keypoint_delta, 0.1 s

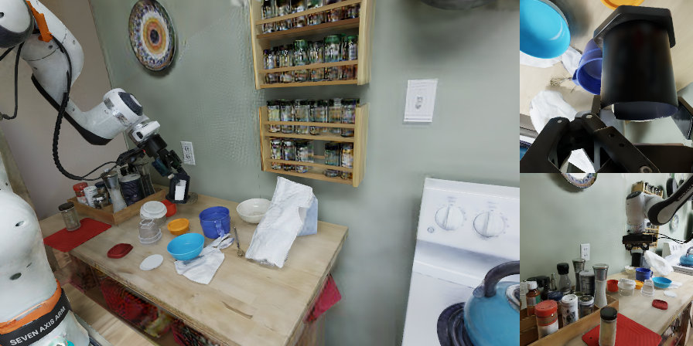R -306 329 882, 51 85 -8, 6 5 100, 69. Camera 532, -3 35 94, 100 8 0

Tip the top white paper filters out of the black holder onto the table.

R499523571513483509532475425
